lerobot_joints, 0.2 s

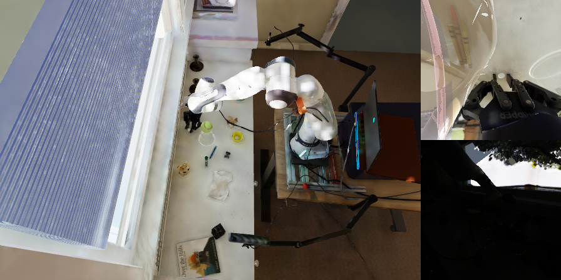R joints 5 33 -14 -111 62 145 -107, 660 -42 14, 31 36 -88, -76 65 -1, 34. Camera 473 728 1394, 4 -46 -89, -100 -7 0
{"j1.pos": 5.5, "j2.pos": 33.1, "j3.pos": -14.4, "j4.pos": -111.2, "j5.pos": 62.3, "j6.pos": 145.3, "j7.pos": -106.9, "grip.pos": 38}

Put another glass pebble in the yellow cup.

{"j1.pos": 5.3, "j2.pos": 33.1, "j3.pos": -14.2, "j4.pos": -111.2, "j5.pos": 62.5, "j6.pos": 145.3, "j7.pos": -107.2, "grip.pos": 38}
